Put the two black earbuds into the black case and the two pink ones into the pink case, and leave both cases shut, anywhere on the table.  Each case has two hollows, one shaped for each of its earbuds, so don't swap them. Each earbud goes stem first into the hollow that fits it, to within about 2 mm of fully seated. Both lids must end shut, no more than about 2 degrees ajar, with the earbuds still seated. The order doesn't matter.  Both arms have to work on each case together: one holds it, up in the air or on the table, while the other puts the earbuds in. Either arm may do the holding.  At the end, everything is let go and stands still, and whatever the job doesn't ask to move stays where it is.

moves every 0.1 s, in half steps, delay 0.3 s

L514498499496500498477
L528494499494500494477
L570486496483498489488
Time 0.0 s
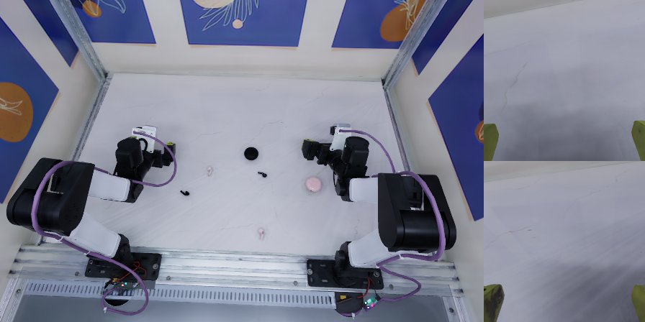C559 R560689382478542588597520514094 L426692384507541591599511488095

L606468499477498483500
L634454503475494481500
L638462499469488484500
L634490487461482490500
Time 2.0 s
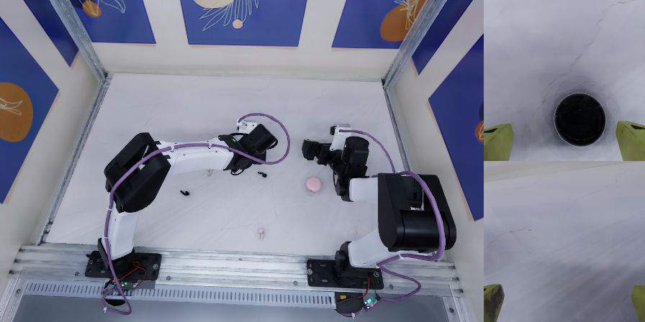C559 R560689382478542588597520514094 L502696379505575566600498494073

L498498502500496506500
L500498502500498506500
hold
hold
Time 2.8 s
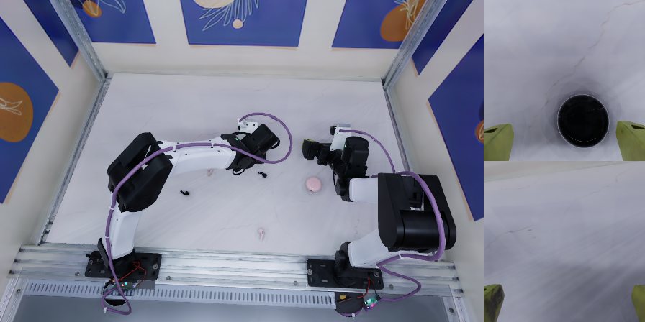C559 R560689382478542588597520514094 L501696379502575566600502496073

L518512509502480502500
L520522509500474504500
L512530505498474506500
L496524500498480506500
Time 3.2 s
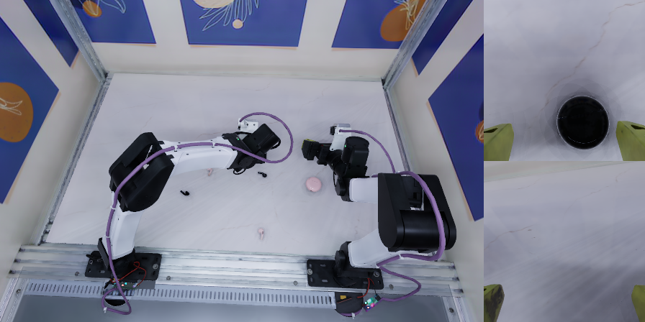C559 R560689382478542588597520514094 L503696380500575566600502498073

L484522497498486506500
L482520495500492504500
L488520499
L490522499
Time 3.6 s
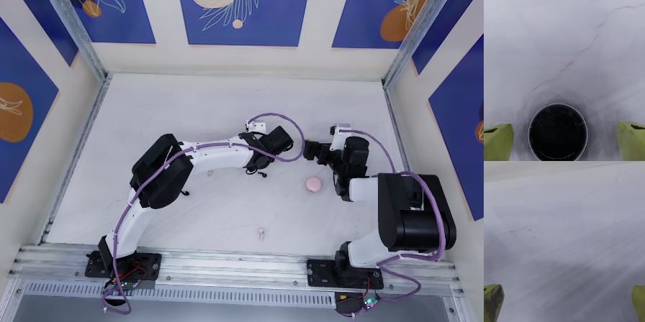C559 R560689382478542588597520514094 L507700381492575566600503508073

L492528496
L492532496
L494534496
L492534496
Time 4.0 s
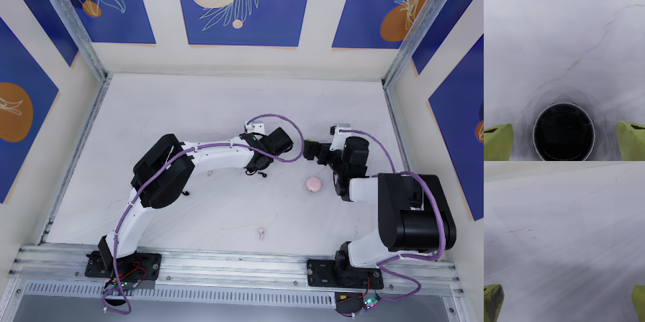C559 R560689382478542588597520514094 L506701381490574566599504510073

L492530496
L492524496
L492520496
L492518496
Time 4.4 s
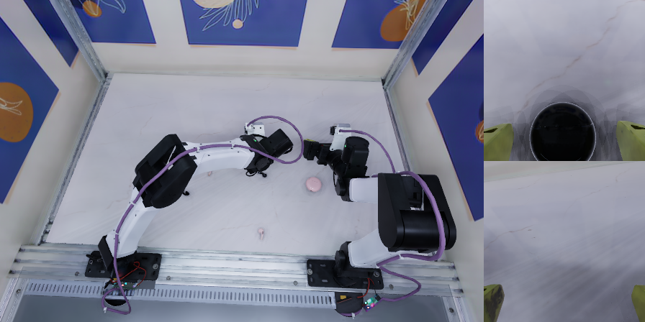C559 R560689382478542588597520514094 L506703381490574566599504510073

L492520496
L494516496
L496508498
hold
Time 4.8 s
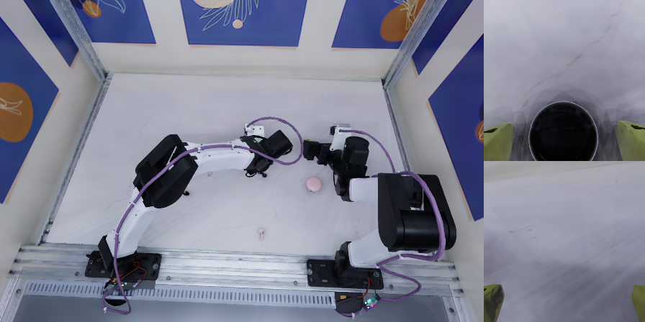C559 R560689382478542588597520514094 L506704381490574566599504511073

hold
hold
hold
R500500500500500500460 L500500500498500500460
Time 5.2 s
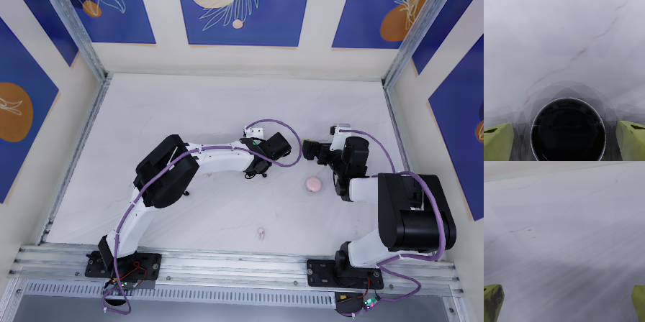C559 R560689382478542588597520514094 L505706381489574566599505511073

R500500500500500500460 L500500500498500500460
R500500500500500500460 L500500500498500500460
R500500500500500500460 L500500500498500500460
R500500500500500500460 L500500500498500500460
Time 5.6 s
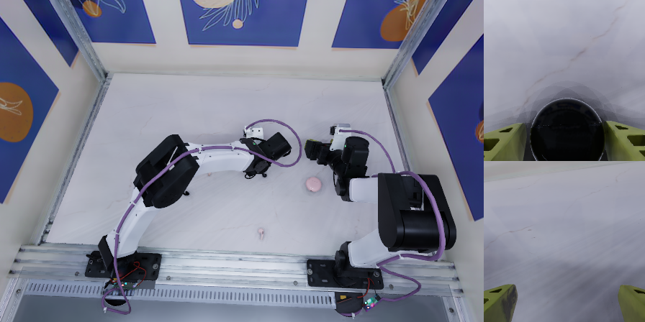C559 R560689382478542588597520514065 L505706381490574566599504511052

R500500500500500500474 L500500500498500500460
R500500500500500500492
hold
hold
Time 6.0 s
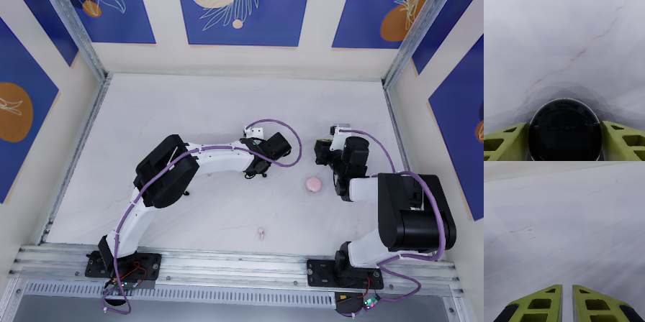C559 R560689382478542588597520514004 L505706381490574566599504511050

hold
L500488500
L502478500
R490498493502492500500 L500452496498508498490
R479496485502484498500 L501428490496514496490
R448490463506458496500 L499412474490536493490
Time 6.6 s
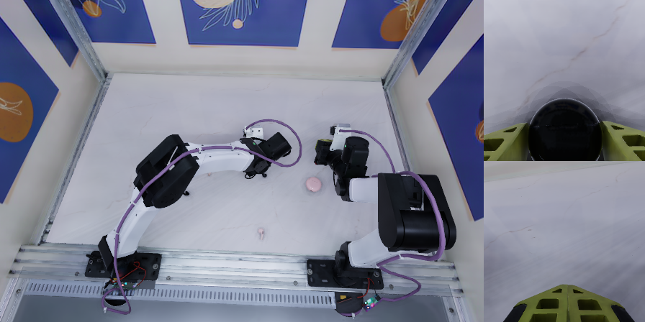C559 R560689382478542588597520514000 L505706381489574566599505511050

R419482442510434491500 L496396456485556489490
R394474421514414491500 L493398438487574485490
R379468412515402489500 L497408440493584480490
R373472402515396489500 L501428436501592478490
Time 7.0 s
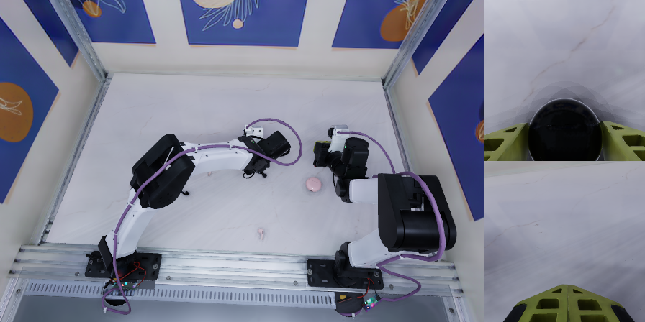C559 R557690380471542586596519523000 L504703377493578562600507502050

R370478395513392489500 L506440432507596476490
R366474393516390491500 L510444427515598471490
R369462397518388493500 L514440427522598467490
R377458398518392493500 L514440427530596462490
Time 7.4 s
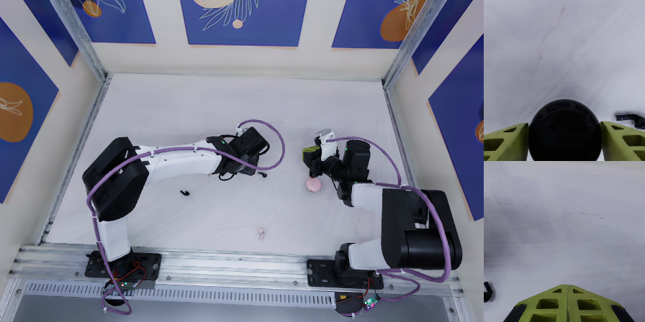C559 R543687369440540569579512560000 L498694365517584551594502466050

R384462396516396495500 L516440427536594460490
R400476395510404495500 L516442431540586460490
R413490396502414496500 L517444437542578460490
R429494406498426496500 L519446447542568462490
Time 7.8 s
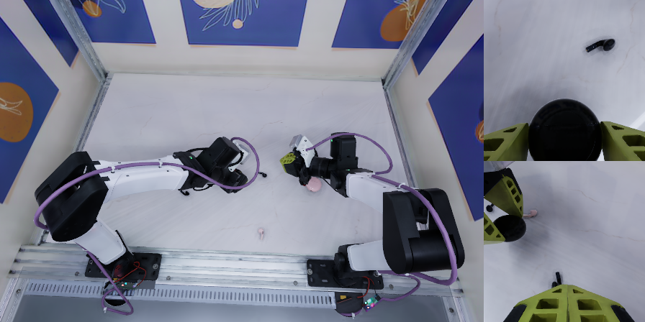C559 R524682357416541535539500592000 L493694350542582539572496431050

R439490413496434498500 L518446455542560462490
R448490427496448500500 L520446467538548466490
R453490434494458500500 L519448475534538468490
R453494444490472503500 L521446489529528470490
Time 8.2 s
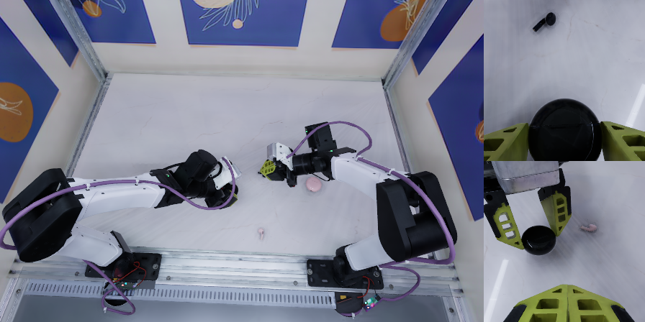C559 R510681347411545502498493600000 L490695339561574529545497411050

R452496456490482503500 L520448495523520473490
R460496470490490505500 L518448501519516477490
R469496484490496505500 L516450503517512477490
R482500493492498502500 L514452503517510479490
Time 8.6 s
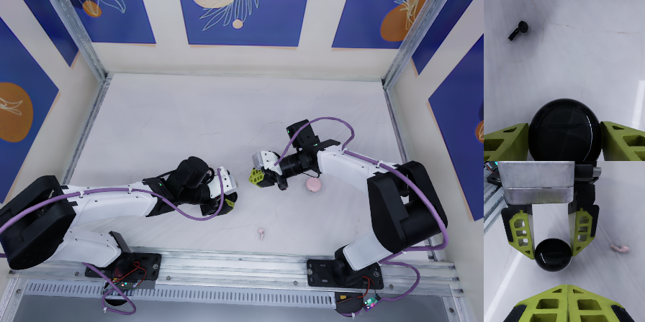C559 R502681339413547485479491597000 L490695335569568524531502405050

R490502493492498502500 L514452503517510479490
R493504490492498500500 L514458503515508483490
R495502490492498500500 L512472503509506488490
R495502488492498500500 L508486502506502494490
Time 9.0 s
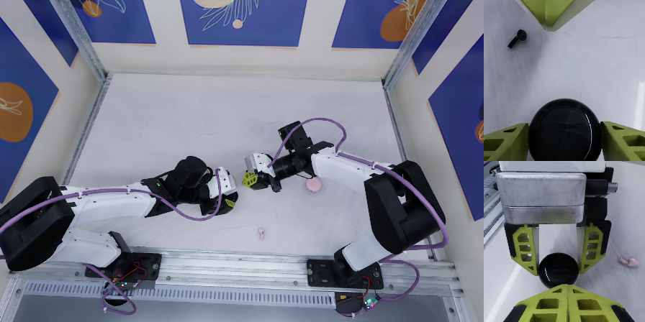C559 R498680337413546483476491597000 L490694334571566524529503404050

R495502488492498500500 L502496502
R495502488492498500500
R498502492494498502500
R500500494
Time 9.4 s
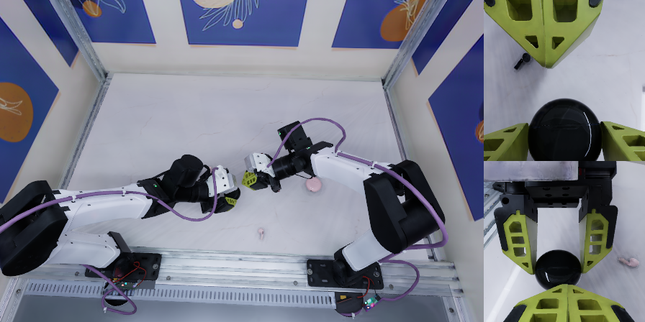C559 R498680337413546483477492597000 L492689335577559525526507404050

R500498494
R500498494
R500498496
hold
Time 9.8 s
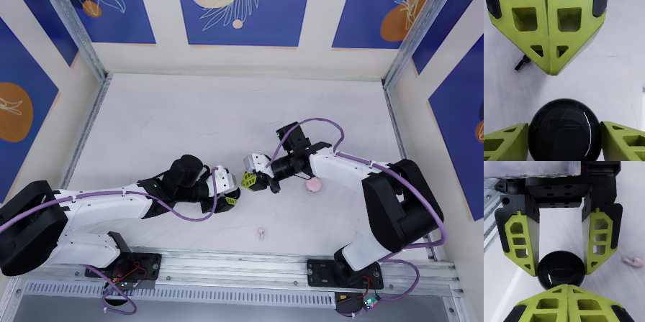C559 R497681337413546482477494597000 L492688335577558525526507404050

hold
hold
hold
hold
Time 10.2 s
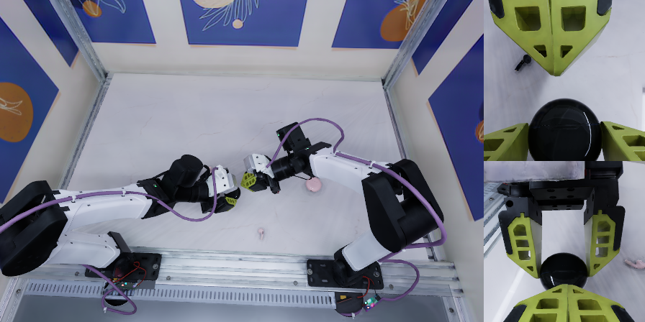C559 R497680336413545481476495597000 L492688335577558525526507404050

R488504497
R476510491498502498500
R467514488
R468516494
R480518507502506496500
